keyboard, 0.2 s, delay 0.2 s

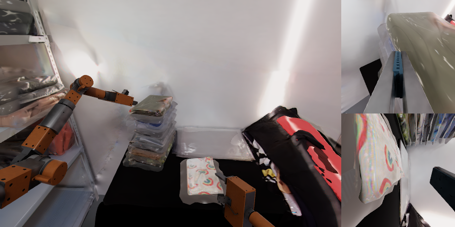R 197 566 480, -35 28 90, 3 -95 30, 88. L -192 321 798, 61 48 63, 76 -13 -64, 0. Base. Camera 632, 0 43 90, 100 0 0

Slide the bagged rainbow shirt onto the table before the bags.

R> d4 r2 s10 L> d1 f7 s1
